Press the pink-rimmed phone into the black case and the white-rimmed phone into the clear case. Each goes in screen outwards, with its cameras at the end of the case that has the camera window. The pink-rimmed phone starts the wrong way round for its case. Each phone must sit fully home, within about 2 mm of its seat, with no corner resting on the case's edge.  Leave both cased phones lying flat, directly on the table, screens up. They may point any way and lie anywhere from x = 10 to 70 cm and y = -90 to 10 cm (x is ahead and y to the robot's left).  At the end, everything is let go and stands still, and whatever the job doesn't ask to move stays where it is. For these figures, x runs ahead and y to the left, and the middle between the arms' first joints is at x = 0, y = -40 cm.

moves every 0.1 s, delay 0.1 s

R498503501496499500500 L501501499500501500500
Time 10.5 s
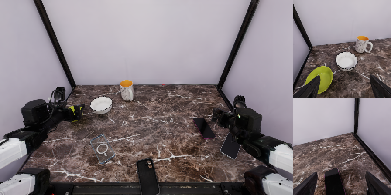C540 R592625369515529594597515480094 L411615376521526594598495480094

R497506501493497501500 L503501498499502500500
R492516504480493501500 L511504493497509501500
R487520507469489502500 L518506487496515502500
R482522510460487503500 L532510477493527503500
R478530507454484503500 L543512470492537505500
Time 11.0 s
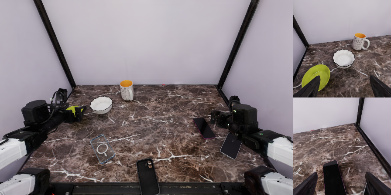C540 R591631370510548587598509484094 L414617374527529592596495473094

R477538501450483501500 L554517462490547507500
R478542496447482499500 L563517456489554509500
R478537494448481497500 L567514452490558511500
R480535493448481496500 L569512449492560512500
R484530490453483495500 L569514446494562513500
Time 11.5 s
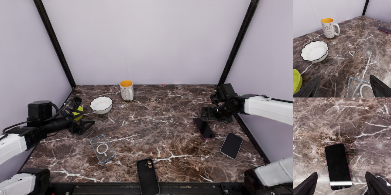C540 R582645375499590543600502498094 L432627362564547561571494430094

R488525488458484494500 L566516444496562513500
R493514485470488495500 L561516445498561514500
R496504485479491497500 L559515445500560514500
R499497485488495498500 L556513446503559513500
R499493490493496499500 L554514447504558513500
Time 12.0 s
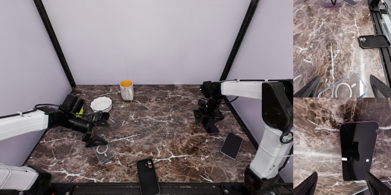C540 R579655375501600503599498512094 L457636344576565501506494400094

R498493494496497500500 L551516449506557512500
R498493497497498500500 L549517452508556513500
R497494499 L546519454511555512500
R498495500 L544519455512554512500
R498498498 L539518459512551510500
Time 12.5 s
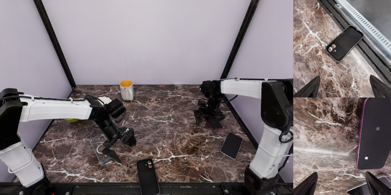C540 R579654373502600500599498514094 L481644325549577459439497421094

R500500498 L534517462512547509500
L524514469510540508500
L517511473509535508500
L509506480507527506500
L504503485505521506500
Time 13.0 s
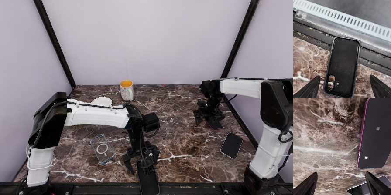C540 R579653373502600498599499514094 L498651312520587454407502463094

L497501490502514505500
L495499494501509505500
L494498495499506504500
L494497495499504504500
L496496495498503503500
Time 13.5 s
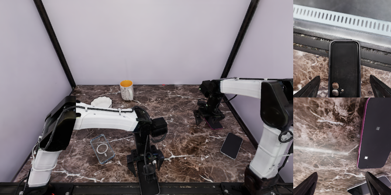C540 R579653373502600498599499514094 L499653310511589456403501476094

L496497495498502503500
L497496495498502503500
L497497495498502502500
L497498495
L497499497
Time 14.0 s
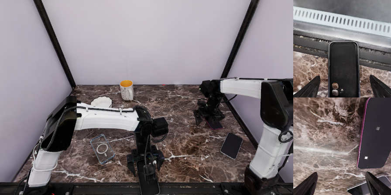C540 R579653373502600498599499514094 L499652309509589456402499478094

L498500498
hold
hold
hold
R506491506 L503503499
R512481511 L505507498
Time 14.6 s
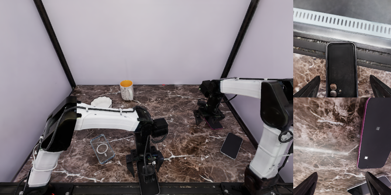C540 R579653373502600498599499514094 L498652309508589455402498479094

R523476522501499500500 L506512498499501500500
R534477527 L507517498
R540495527498498499500 L508518498
R540511525496496499500 L509517500
R530521517496495499500 L508513500500500496500
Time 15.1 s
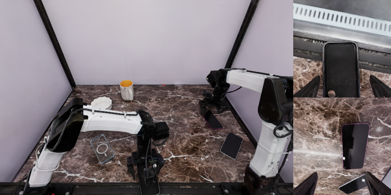C540 R588646384501600502599499513094 L498657308505589454402495480094

R521521512497495499500 L505512500500500497500
R511512506499496500500 L502510499
R505503505501497500500 L500510498
R503500506 L499509497
R503499506 L498508497
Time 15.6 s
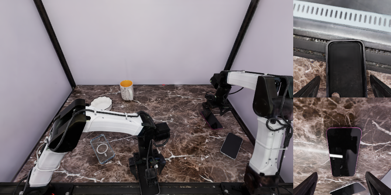C540 R594652387502600497599499517094 L500659309508589455402498480094

R503500505 L498507497
R503501504 L498506497
R503501503 L498506497
R502501503 L498505497
R501501502 L499504498
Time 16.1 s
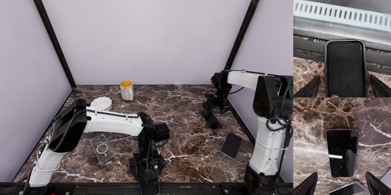C540 R595651388501600498598499517094 L500660308507589455402498480094

hold
hold
hold
hold
hold
